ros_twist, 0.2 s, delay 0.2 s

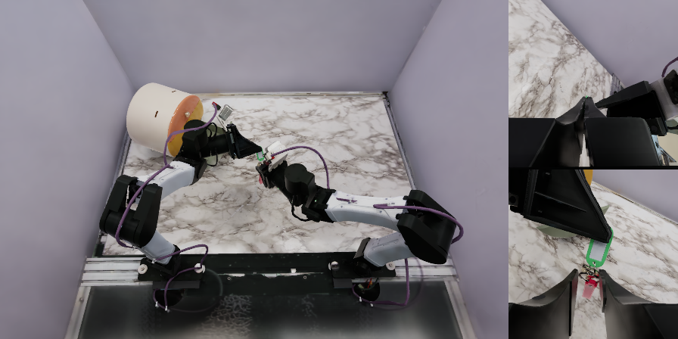R 281 11 194, 80 58 -18, 60 -80 10, 29. L 320 30 237, 29 -96 -2, -68 -22 70, 2. Camera -173 44 954, 50 -1 -87, -2 -100 0

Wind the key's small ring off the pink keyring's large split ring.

right_twist: {linear: {x: 0.000, y: 0.000, z: 0.000}, angular: {x: 0.00, y: 0.00, z: 0.00}}
right_gripper: {position: 0.019}
left_twist: {linear: {x: 0.000, y: 0.000, z: 0.000}, angular: {x: -0.01, y: -0.01, z: 0.00}}
left_gripper: {position: 0.000}
